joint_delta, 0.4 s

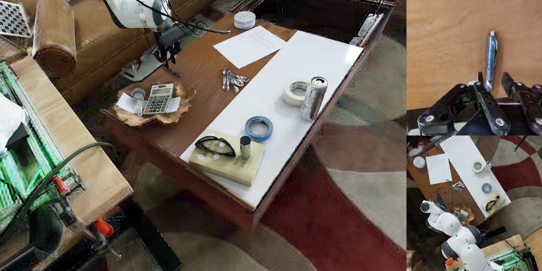R joints 11 87 17 -68 -35 150 -51, 583 278 40, -2 -1 -100, -100 -5 2, 34. Camera 153 -582 725, 32 52 -79, 77 -63 -10

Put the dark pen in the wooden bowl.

R508533493538513509484499
